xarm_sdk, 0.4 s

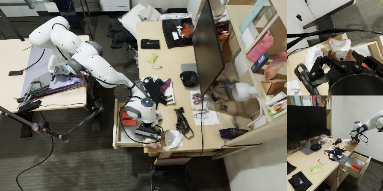R 569 -623 44, 5 -38 -93, -91 36 -20, 87. Camera 475 -904 1275, 6 44 -90, 99 -10 1
arm.set_servo_cartesian([568.7, -623.2, 43.6, -168.0, -18.9, -115.3])
arm.set_gripper_position(846)

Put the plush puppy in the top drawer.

arm.set_servo_cartesian([572.6, -634.1, 29.7, -167.3, -17.9, -115.9])
arm.set_gripper_position(847)
